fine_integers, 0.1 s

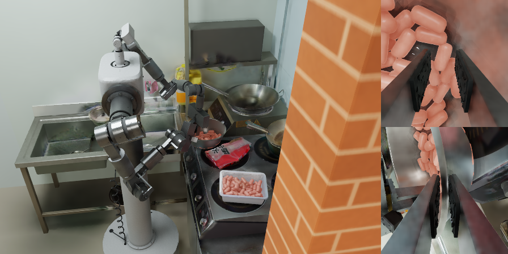R 375 94 103, 51 61 -61, -39 -47 -79, 8. L 402 224 55, -8 3 -100, -43 90 6, 23. Camera 116 -1552 1328, 11 82 -56, 99 -14 0
37526,9366,10333,-21224,7701,-3776,794,40215,22449,5501,6726,-29946,-715,2338

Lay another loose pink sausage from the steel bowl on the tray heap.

37491,9210,10079,-21228,7822,-3740,351,40182,22390,5214,6828,-29953,-769,2358
